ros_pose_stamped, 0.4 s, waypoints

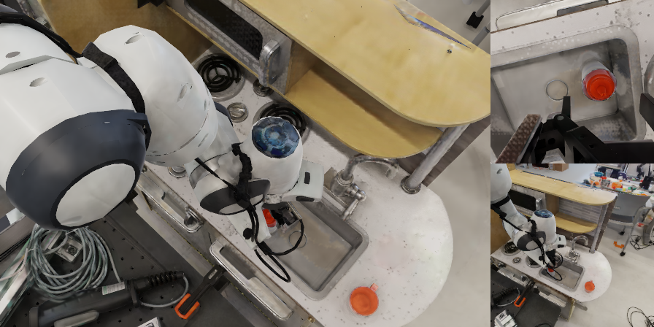R 537 -82 69, 0 0 -100, 14 99 0, 70. Camera 267 -284 1062, 29 29 -91, 71 -71 0
pose: {position: {x: 0.5374, y: -0.0819, z: 0.0688}, orientation: {x: -0.068, y: -0.998, z: -0.001, w: 0.000}}
gripper: {position: 0.0699}

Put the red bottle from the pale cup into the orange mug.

pose: {position: {x: 0.5490, y: -0.0804, z: 0.0394}, orientation: {x: -0.068, y: -0.998, z: 0.002, w: -0.008}}
gripper: {position: 0.0634}
